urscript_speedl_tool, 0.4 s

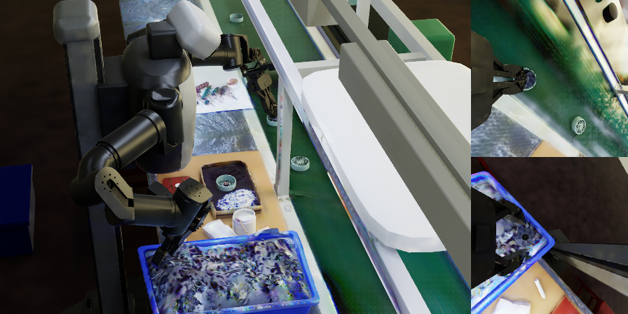R -205 1463 1656, -38 91 13, 49 8 87, 68. L 148 1524 2551, 41 87 -28, -56 0 -83, 0. Camera 1543, 0 56 83, 100 0 0

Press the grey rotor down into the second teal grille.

speedl(in_tool([0.000, 0.000, 0.000, 0.00, 0.00, 0.00]), a=5) # right
rq_move(67) # right
speedl(in_tool([0.016, -0.001, -0.026, 0.00, 0.00, 0.00]), a=5) # left
rq_move(255) # left
